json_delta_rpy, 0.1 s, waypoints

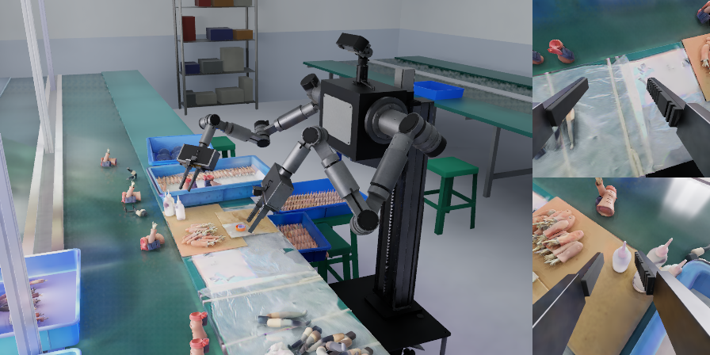R 588 -301 127, 52 44 -73, 65 -76 1, 34. L 517 313 229, 52 -15 -84, -25 -97 1, 62. Camera 943 1614 869, -32 -88 -34, -94 34 0

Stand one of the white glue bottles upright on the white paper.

{"right": {"position": {"x": 0.4, "y": -0.4, "z": 0.9}, "rotation": {"roll": -0.2, "pitch": 0.2, "yaw": -0.3}, "grip": 0.34}, "left": {"position": {"x": 0.0, "y": -0.1, "z": 0.5}, "rotation": {"roll": 0.3, "pitch": 0.2, "yaw": -0.5}, "grip": 0.66}}
